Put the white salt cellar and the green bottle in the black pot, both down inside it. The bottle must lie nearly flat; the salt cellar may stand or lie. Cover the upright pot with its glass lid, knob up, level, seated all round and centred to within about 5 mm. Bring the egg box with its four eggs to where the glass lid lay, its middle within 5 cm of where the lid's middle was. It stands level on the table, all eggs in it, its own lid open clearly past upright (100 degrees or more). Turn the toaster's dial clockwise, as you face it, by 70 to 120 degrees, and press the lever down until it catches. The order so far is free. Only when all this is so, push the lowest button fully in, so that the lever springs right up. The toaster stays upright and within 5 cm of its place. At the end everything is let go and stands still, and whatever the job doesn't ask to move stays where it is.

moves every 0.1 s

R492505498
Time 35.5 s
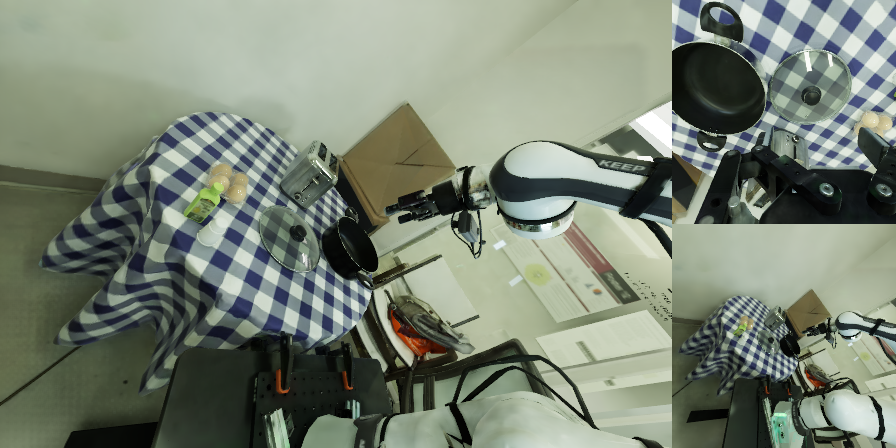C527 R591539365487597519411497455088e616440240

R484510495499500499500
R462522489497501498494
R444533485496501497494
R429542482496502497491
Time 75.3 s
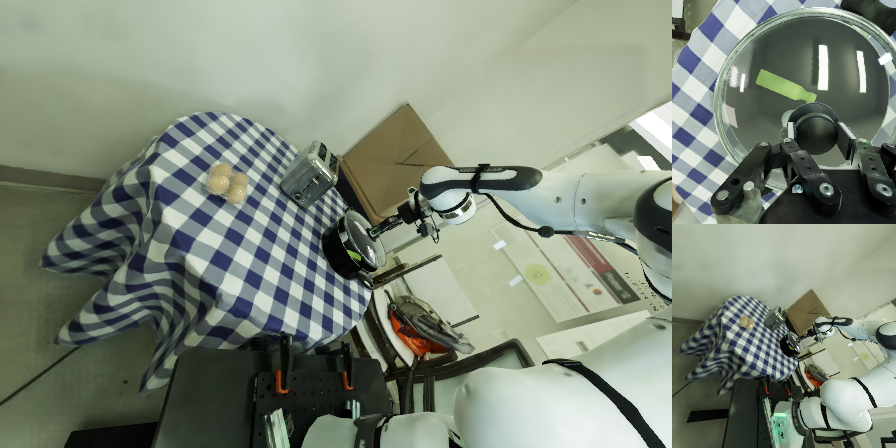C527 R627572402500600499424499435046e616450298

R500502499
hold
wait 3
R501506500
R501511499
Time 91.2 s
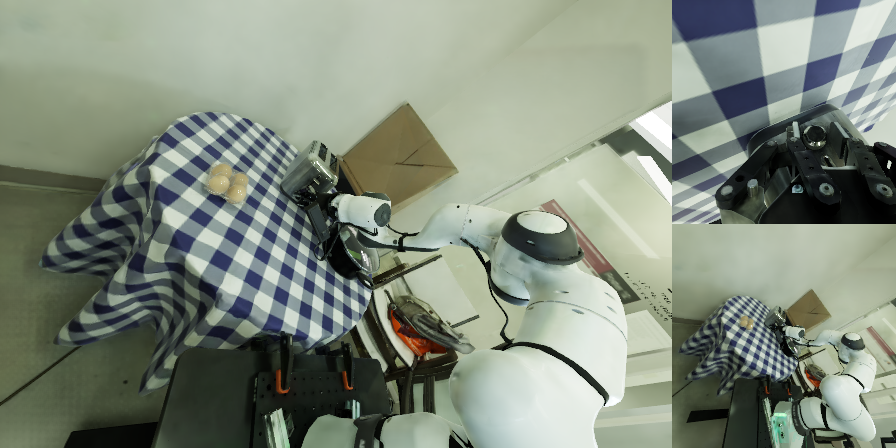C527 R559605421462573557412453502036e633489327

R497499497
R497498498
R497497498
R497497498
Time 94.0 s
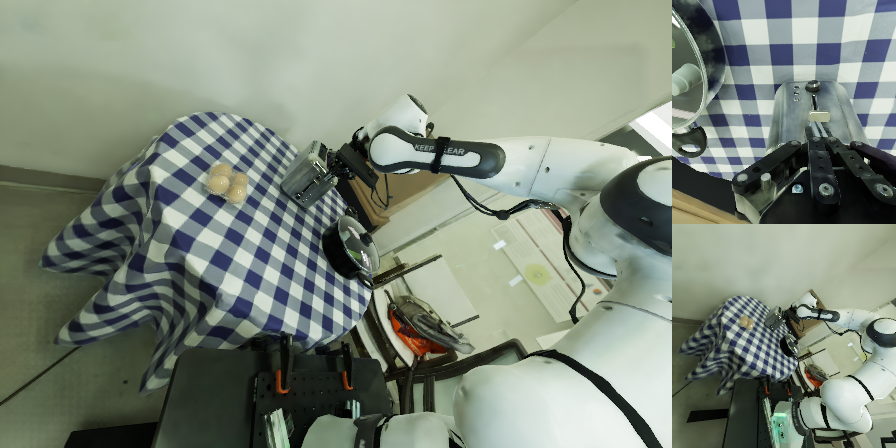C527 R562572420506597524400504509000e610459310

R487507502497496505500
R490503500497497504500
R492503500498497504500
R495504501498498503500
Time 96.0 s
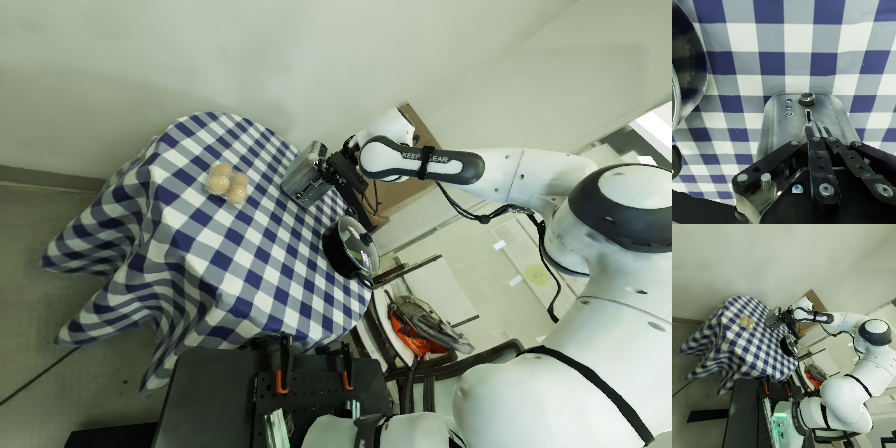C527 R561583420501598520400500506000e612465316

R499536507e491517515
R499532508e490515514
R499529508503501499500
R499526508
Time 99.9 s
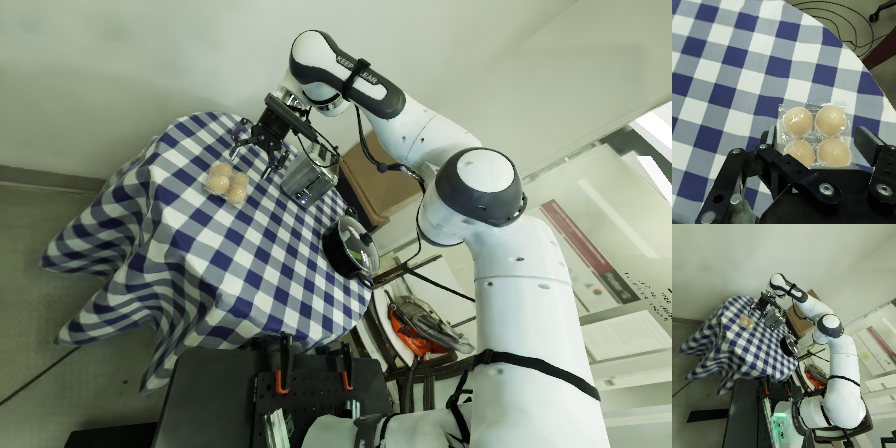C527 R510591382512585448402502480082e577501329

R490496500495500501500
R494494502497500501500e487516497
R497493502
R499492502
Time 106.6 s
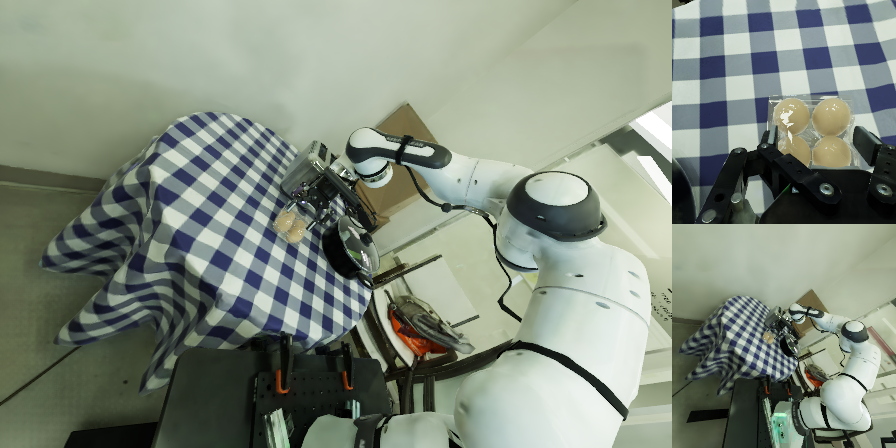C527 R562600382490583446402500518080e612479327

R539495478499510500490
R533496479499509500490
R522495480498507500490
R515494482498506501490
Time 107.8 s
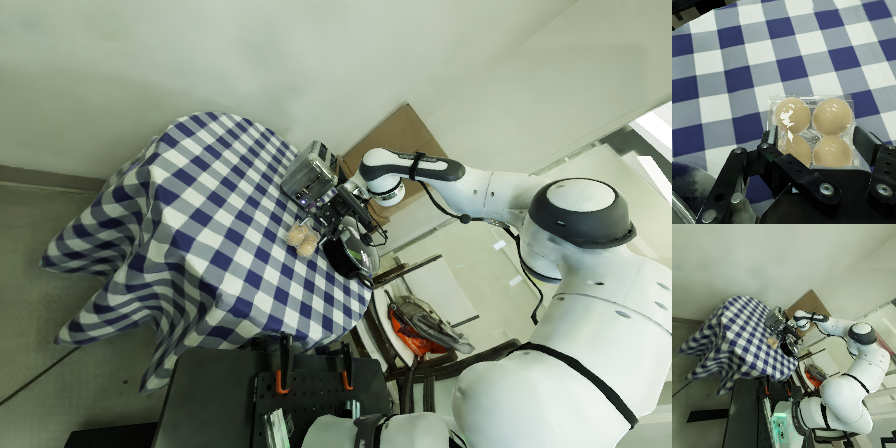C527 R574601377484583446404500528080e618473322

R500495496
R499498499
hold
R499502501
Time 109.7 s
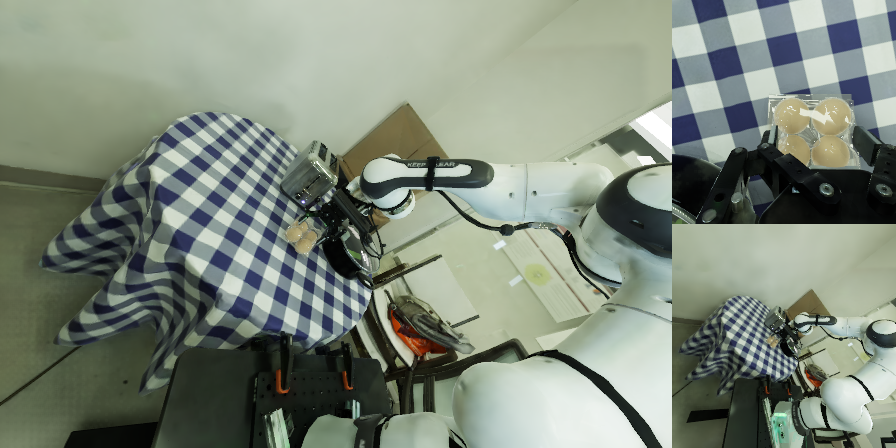C527 R571599377491598481404497528080e613457308

R505482475531500487490
R505483474531501487490
R505484476527501489490
R503486478524501491490
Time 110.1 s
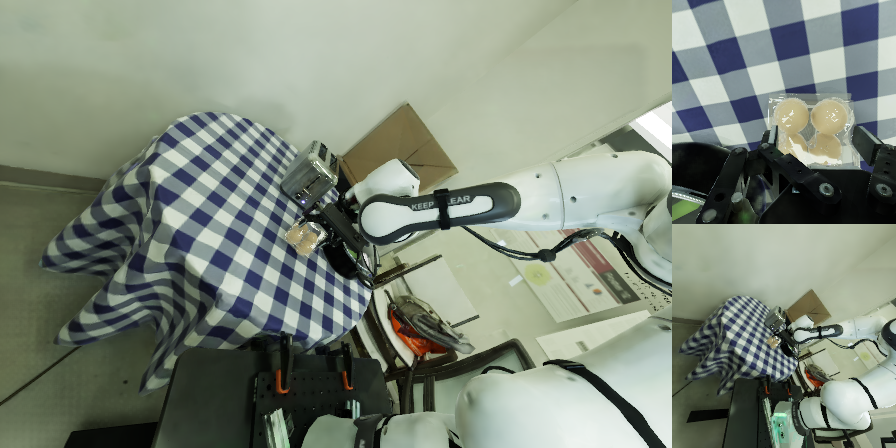C527 R572597372503599512404500527079e606449297

R502487482519501494490
R502489486516502495490
R501491489511502497490
R501492492508501498490
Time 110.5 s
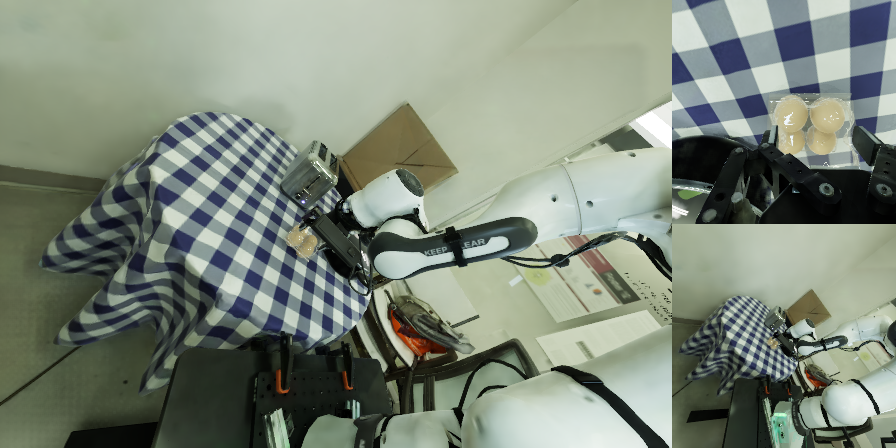C527 R572595369507596526404500528079e603447292

R500493494505501499490
R500494495503501499490
R500495496
R500495496
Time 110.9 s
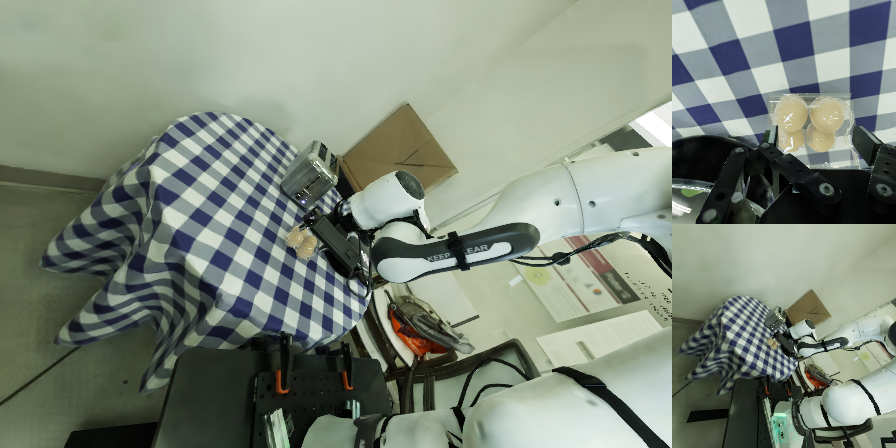C527 R572595369508596528404500528079e602446291

R501495496502500499514
R501495497501500499509
R501496497501500499509
R501497499
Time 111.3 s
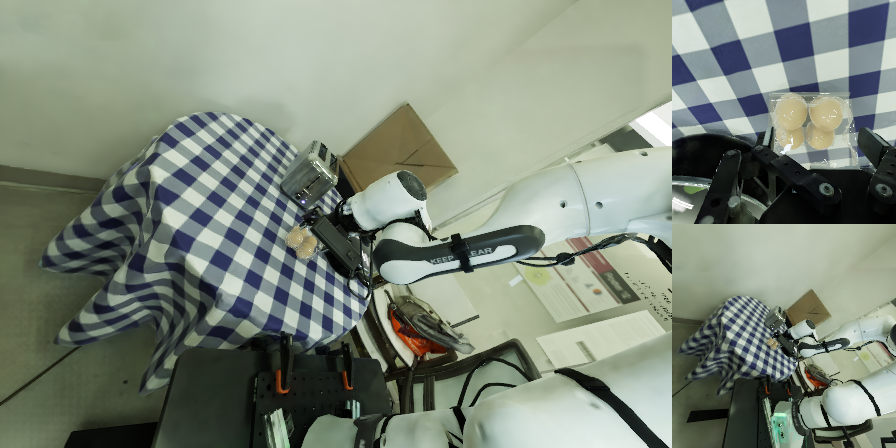C527 R572594368508595529404500528088e602446290

hold
hold
R501502500
R501502501
hold
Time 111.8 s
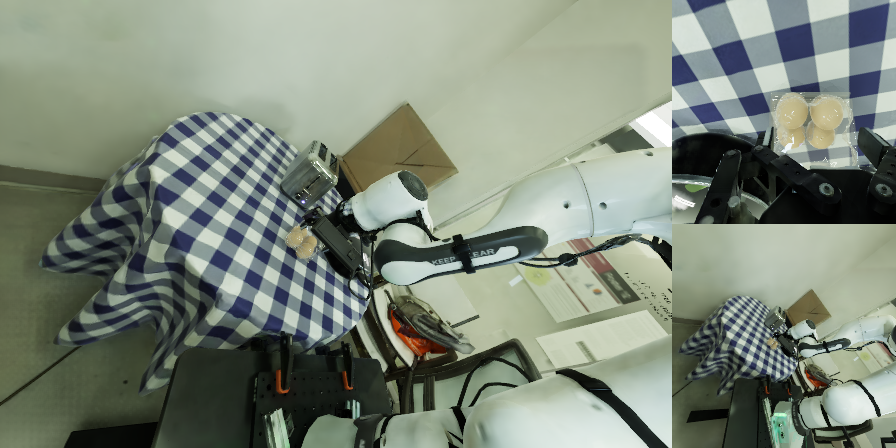C527 R572593368509595530404500528088e602445289

hold
R499499498
R498497496
R496490490499500501500
R495483485
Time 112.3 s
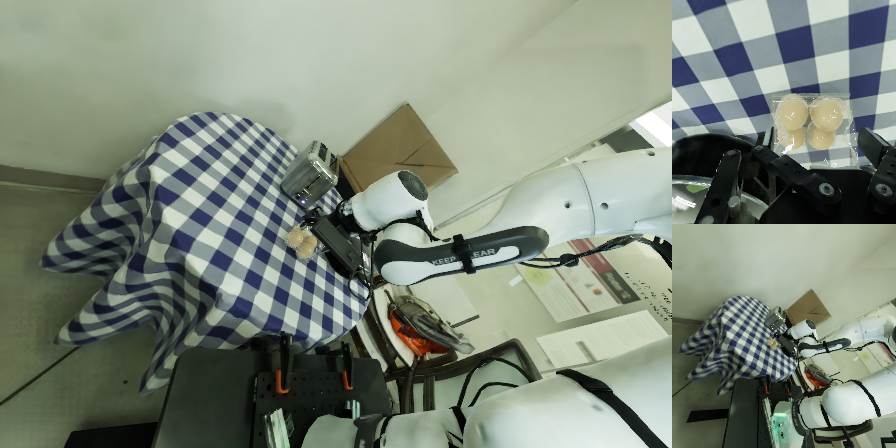C527 R572593367509595529404500529088e602445288

R496476489495500502500
R499472494492499502500
R504467502489498503500
R507465508487497504500
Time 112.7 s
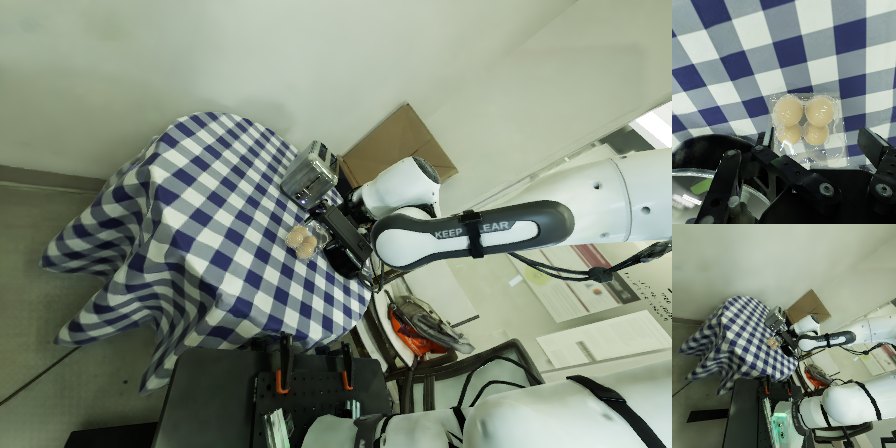C527 R571586366507598521405500531088e602442281

R512469523484497505485
R514474539481497506485
R514485553482498506471
R512497562483498507482
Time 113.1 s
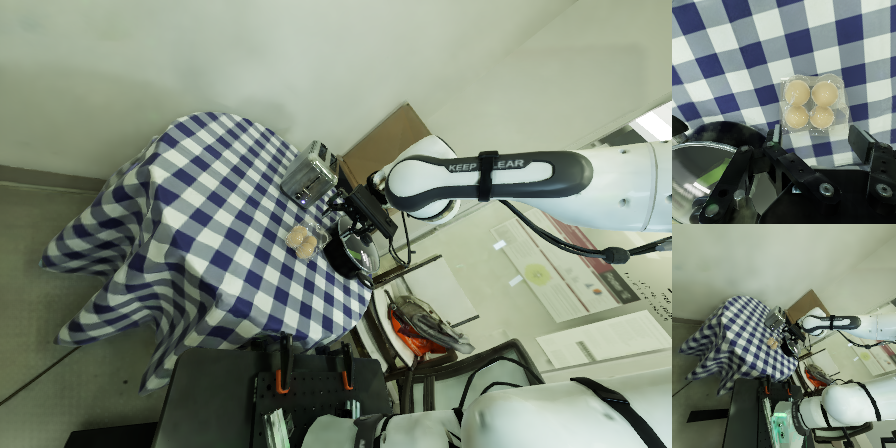C527 R576576374504600505405502530068e603442280

R510511564483498508466
R509521565483498508475
R505537553486499508471
R501550542490499507481
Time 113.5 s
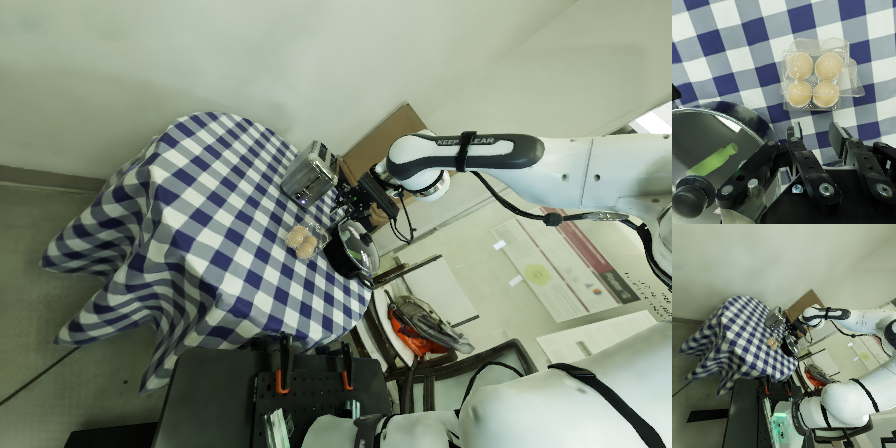C527 R581579388501600491404503529030e604449296

R496560525493499506477e500538556
R493564513496499505487e497535547
R489545499498499504488
R486524488500499504500
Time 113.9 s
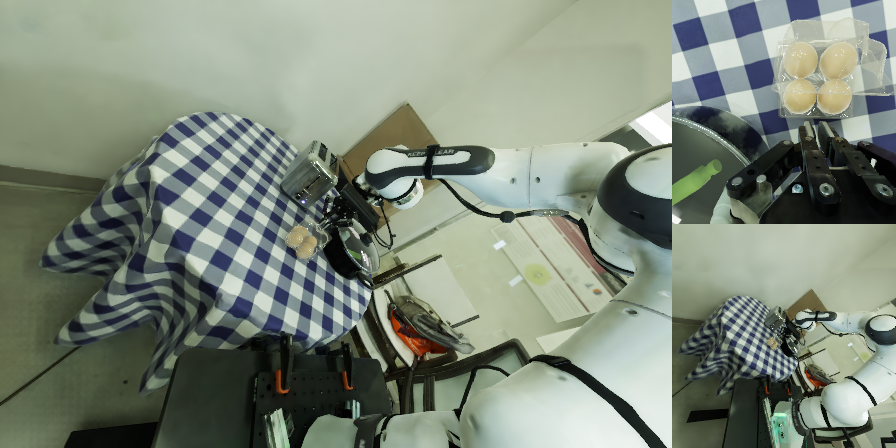C527 R580595389499599485404503528012e604456307

R485500481501499503500
R487483477502500503500
R489474472502501503500
R489470469502501503500
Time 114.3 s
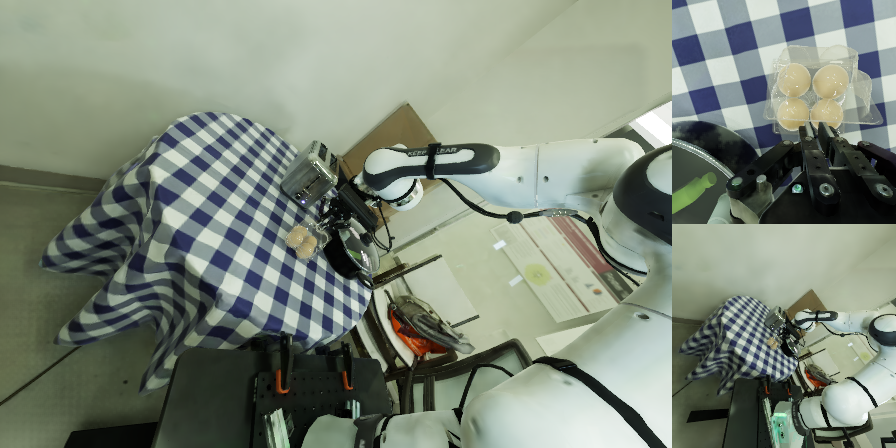C527 R576593383498599485404502527012e603453303

R489472464502501503500
R489476461
R489482458
R488487457
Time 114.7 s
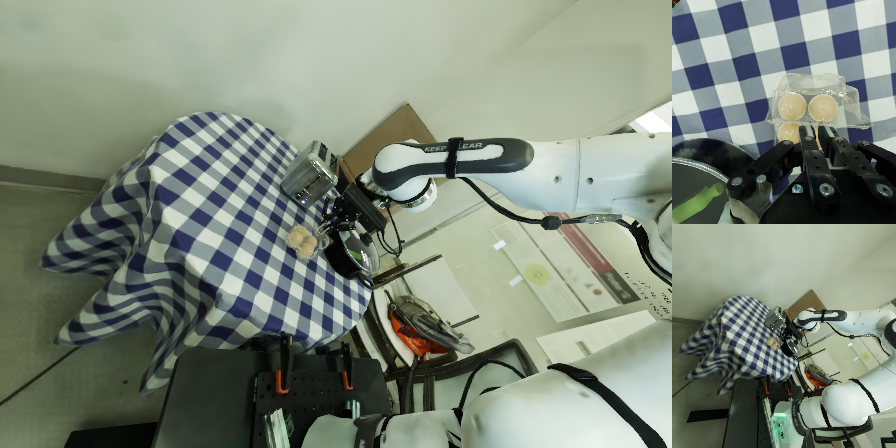C527 R573586372498599485404502527012e602447293

R488494458
R487500459502502502500
R488505462502502502500
R489507465502502502500
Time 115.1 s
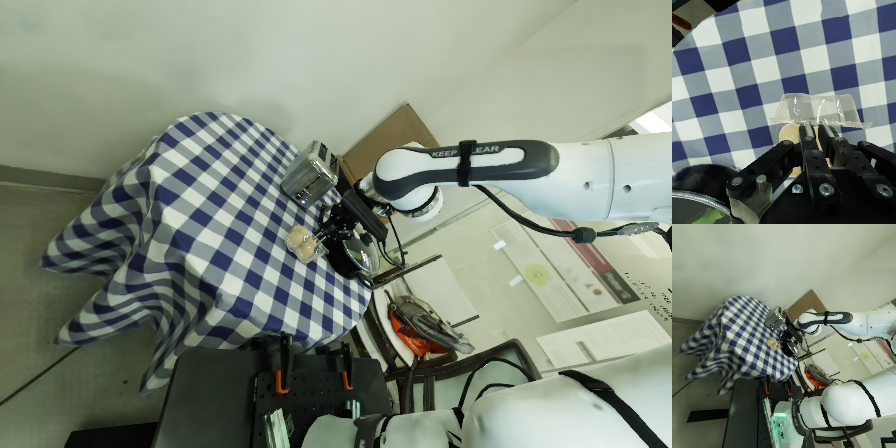C527 R570586360498599484404502527012e601444286

R491506474502502502500
R493504482502502502500
R495501491503502502500
R496499497503502503500
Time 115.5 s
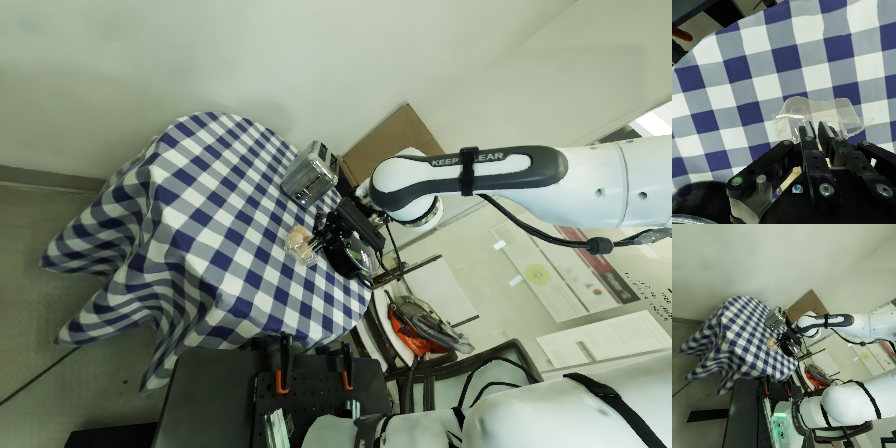C527 R569588354499599485404503527012e601443283

R496499500502502503500
R496498502502502503500
R496498502502501503500
R496499503502501502500
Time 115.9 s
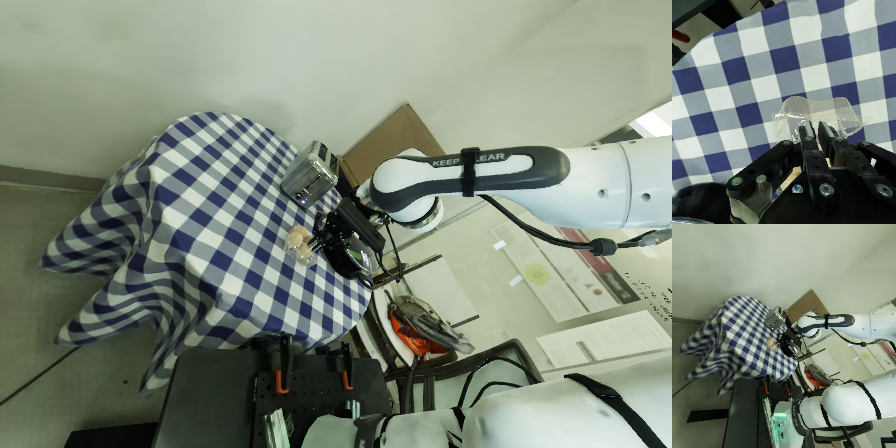C527 R569588354497599485404502528012e601443283

R497499502
hold
hold
hold
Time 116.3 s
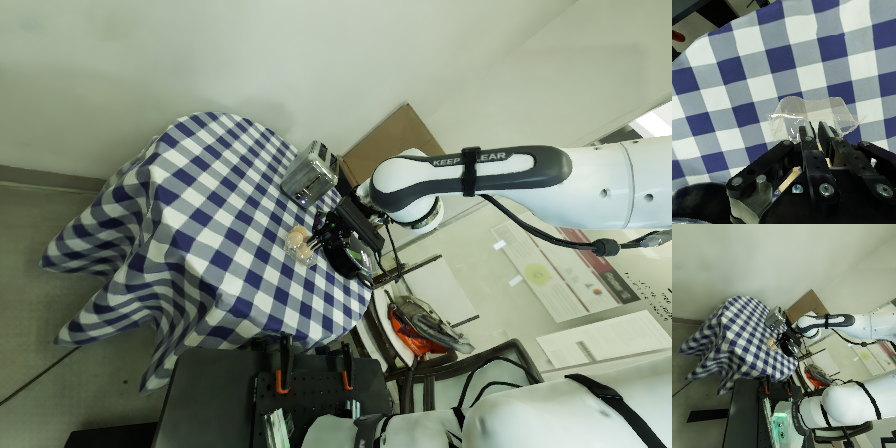C527 R568588354496599487404500528012e601443282

hold
hold
hold
hold
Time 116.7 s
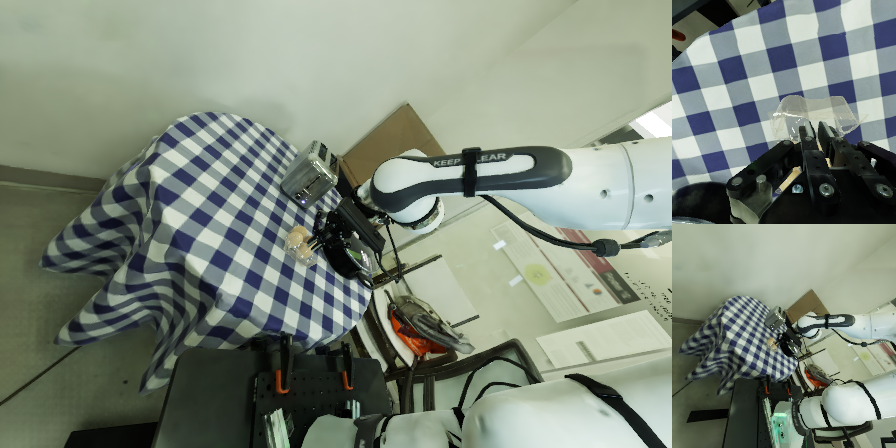C527 R568588354496599487404500528012e601443282

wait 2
R501495504
R503490508
R504483527504498498500
R504478544509497496500
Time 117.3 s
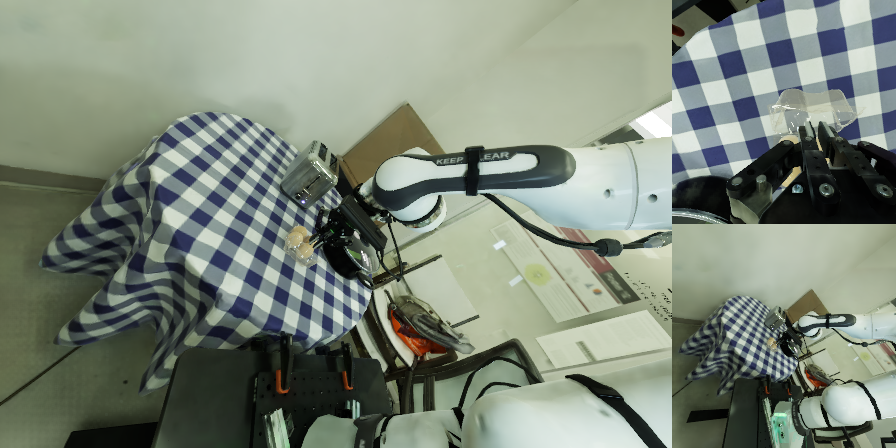C527 R568585357496599489404499527012e601442282

R502488562517493491500
R500502572523491487500
R496515571525491486494
R490525566524491487494
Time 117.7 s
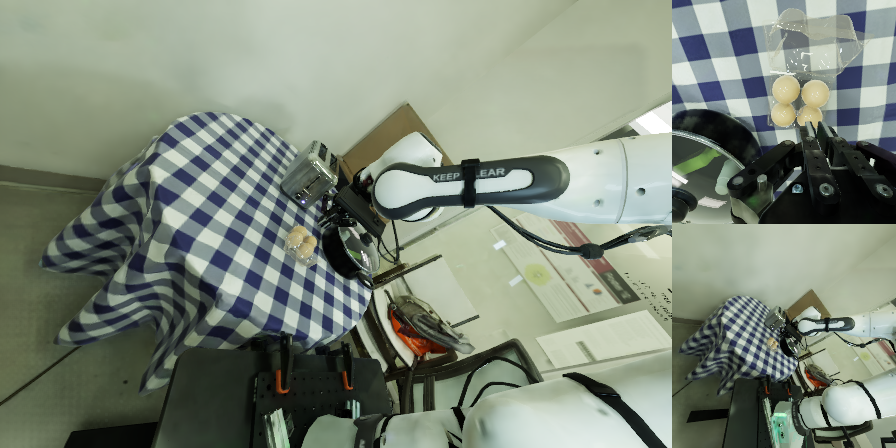C527 R570582376509599514402506517008e600444285

R488529564522492488490
R489529564522493488494
R490527566522493488500
R491526568523492488500
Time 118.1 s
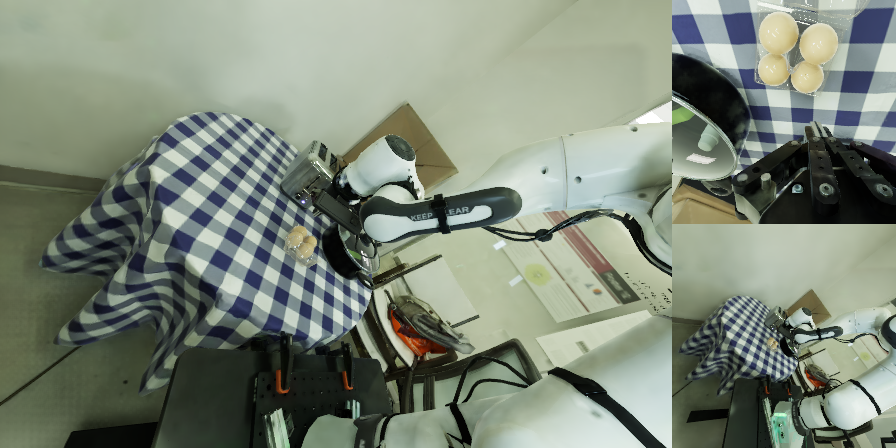C527 R568587392518591537402515511000e596450296

R491525568523492488500
R491525568523492488500
R491522558519493490500
R493519549516495492500
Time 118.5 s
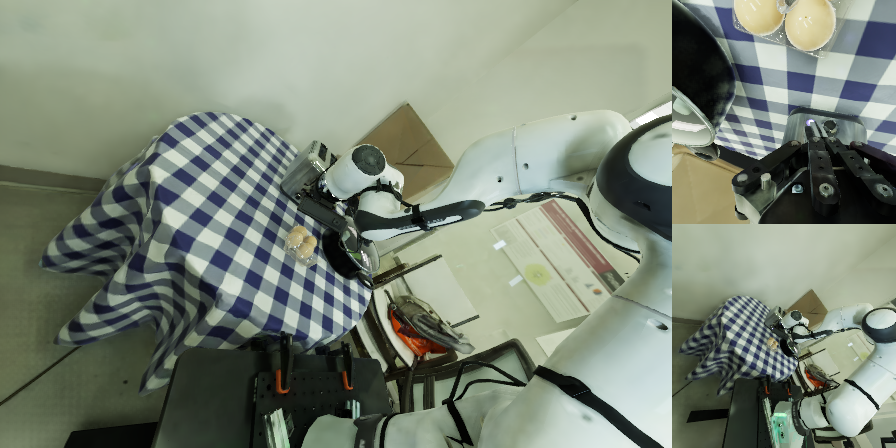C527 R566592406522580556403522506000e589457304

R495513535511497494500
R497508525507499496500
R499505517505499497500
R501504514504500497500
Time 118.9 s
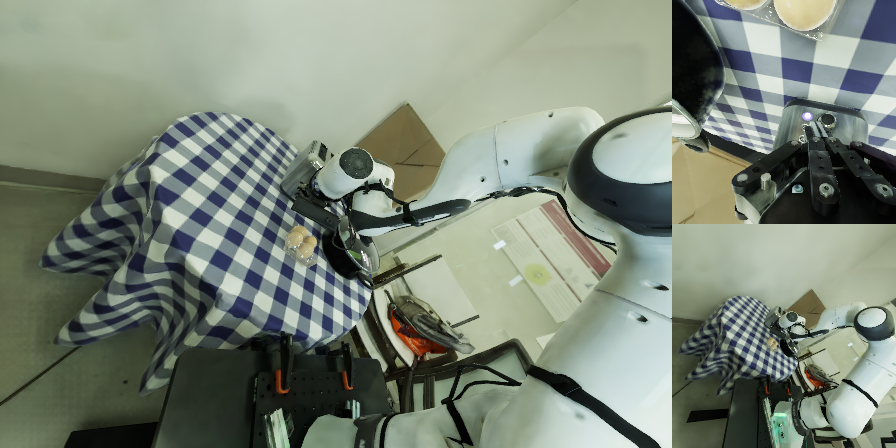C527 R564594411522577560403524506000e586460308

R502504511504500497500
R502505510503500497500
R500505508502500498500
R499504506
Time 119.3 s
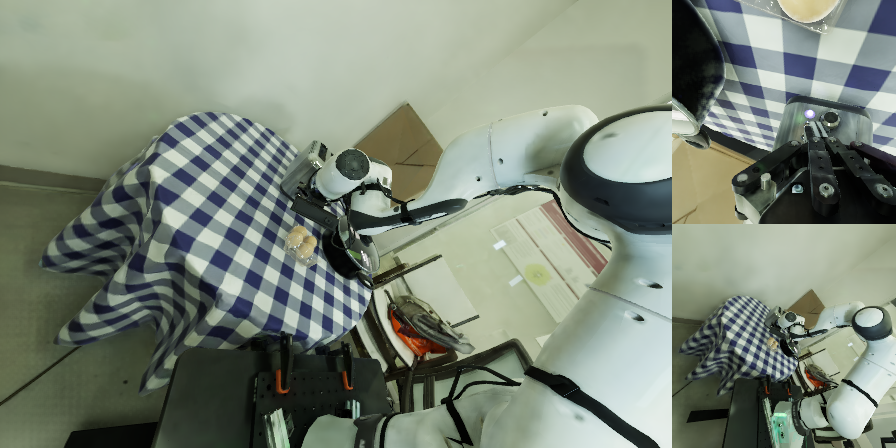C527 R565594413524575562403525506000e584461308

R500503504
R500501502
hold
hold
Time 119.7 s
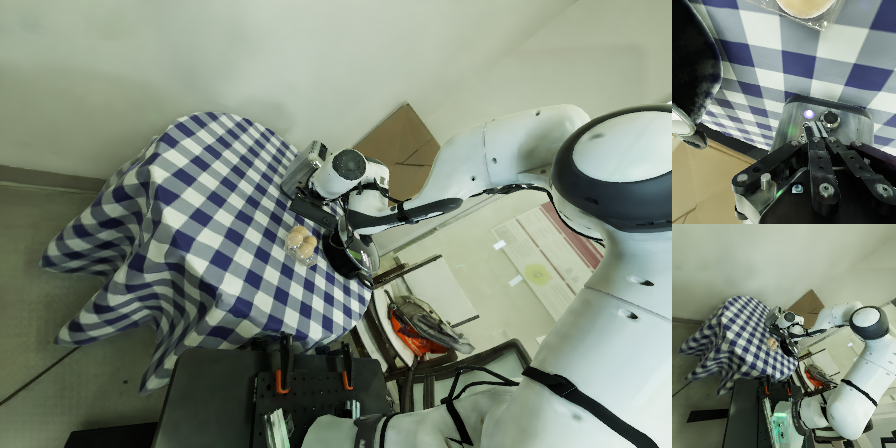C527 R565595414524574562404526507000e583463309

R501498499
R501498498
R501498498
R500498498
R500498498
R500498498
R500498498
R502504499
R504510499500499500500
R507522500
R510534500
R510538505
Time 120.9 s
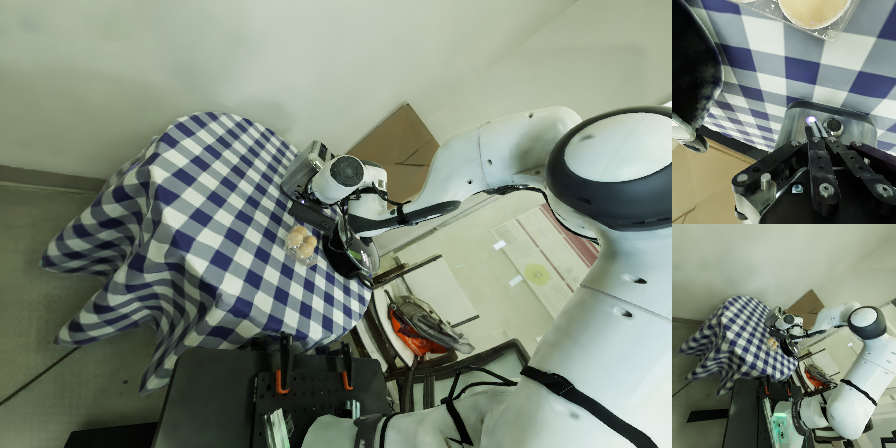C527 R567599413524574563404527506000e583464311

R508536512499499501500
R504525519
R500517522
R498511521
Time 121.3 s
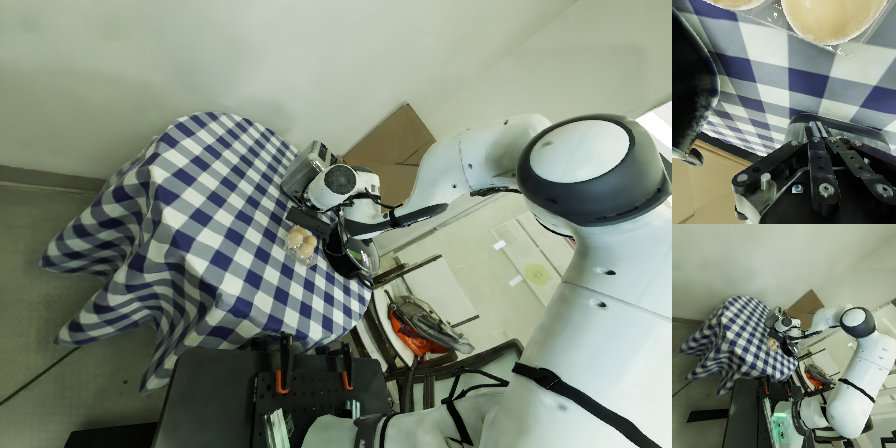C527 R569604417525573563404527506000e583468315

R497509519
R497508516
R498509513
R498509509
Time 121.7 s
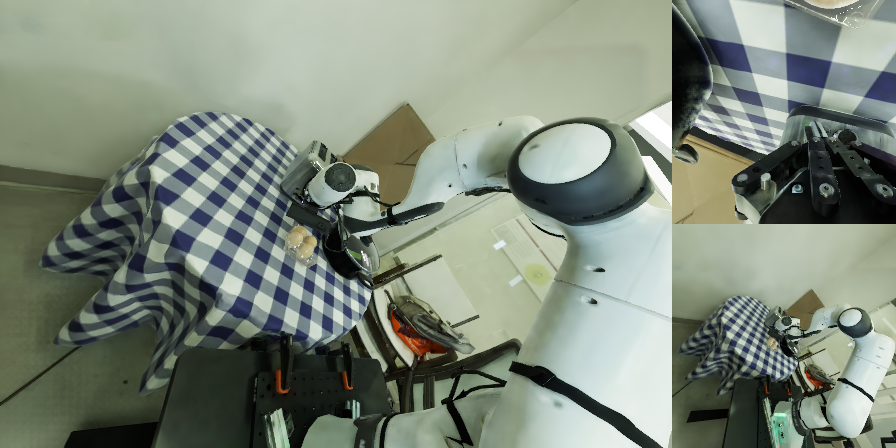C527 R569604421524573564404526507000e583470316

R498510506
R498510504
R498510503
R498509502
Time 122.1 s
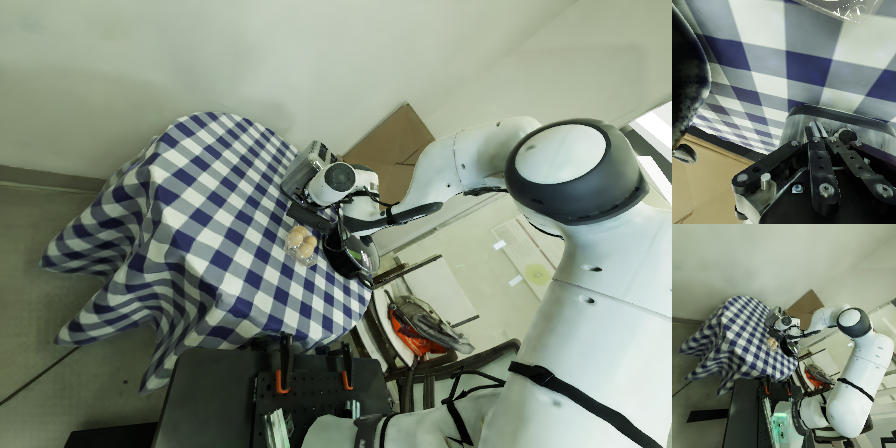C527 R569604421524573564404526506000e583471317

R498509502
R498509502
R499508502
R499507501
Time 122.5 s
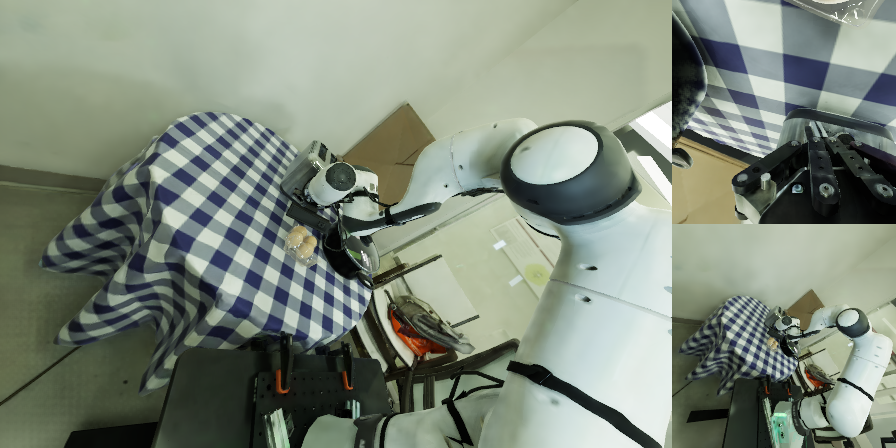C527 R568606421523574563403525505000e583472317

R500504502
R500499503
R500496503
R500494503
